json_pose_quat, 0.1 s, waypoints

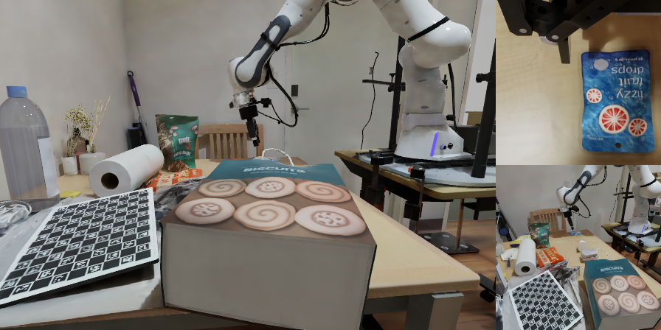R 496 -298 69, -24 6 -97, -24 -97 0, 89. Camera 694 808 230, -14 -97 -21, -99 14 -1
{"arm": {"position": [0.496, -0.298, 0.069], "rotation": [0.014, -0.985, 0.121, 0.124], "gripper": 0.089}}

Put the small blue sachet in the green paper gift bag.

{"arm": {"position": [0.500, -0.306, 0.063], "rotation": [0.015, -0.985, 0.106, 0.133], "gripper": 0.088}}
